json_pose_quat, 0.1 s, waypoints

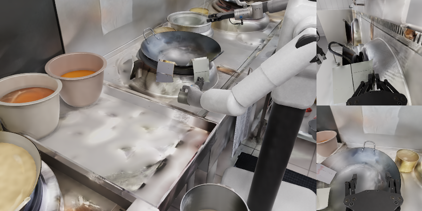R 489 -480 346, 95 18 -24, 18 -98 -2, 70. L 411 -167 114, 1 -98 -22, -1 22 -98, 8. Camera 69 1132 875, 34 -75 -56, -91 -42 0
{"right": {"position": [0.489, -0.480, 0.346], "rotation": [0.063, -0.785, -0.064, -0.612], "gripper": 0.070}, "left": {"position": [0.411, -0.167, 0.114], "rotation": [0.003, -0.007, 0.781, -0.625], "gripper": 0.008}}

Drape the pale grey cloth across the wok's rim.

{"right": {"rotation": [0.062, -0.786, -0.064, -0.612], "gripper": 0.071}, "left": {"position": [0.409, -0.167, 0.113], "rotation": [0.002, -0.006, 0.780, -0.625], "gripper": 0.000}}
